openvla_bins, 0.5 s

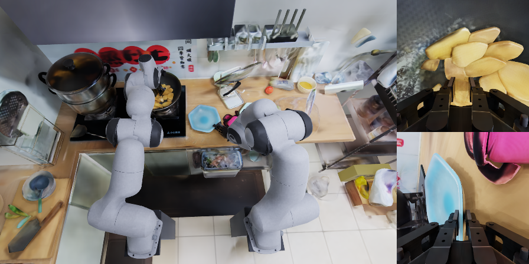R 110 -32 1321, -56 -30 77, 41 71 57, 10. L -264 -260 1373, 4 38 92, 92 35 -19, 20. Camera 1531, -2 -47 -88

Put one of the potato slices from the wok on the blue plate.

128 128 128 126 128 128 73 146 116 76 128 128 128 1
